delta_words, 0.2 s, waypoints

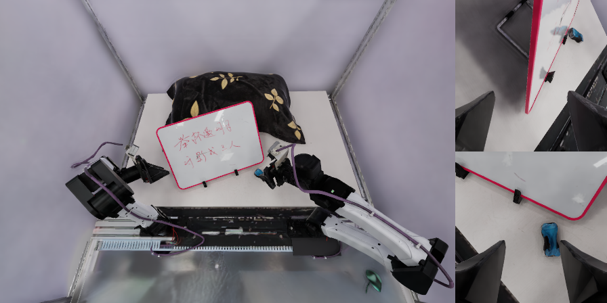R 126 676 296, -64 48 59, 68 0 73, 60. L -298 736 329, 79 25 56, 56 -67 -49, 75. Camera 855, -3 87 49, 100 3 0

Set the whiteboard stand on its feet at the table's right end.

R right 0 open 1 L right 24 up 5 away 19 tipaway 4 cw 6 tipright 2 close 11
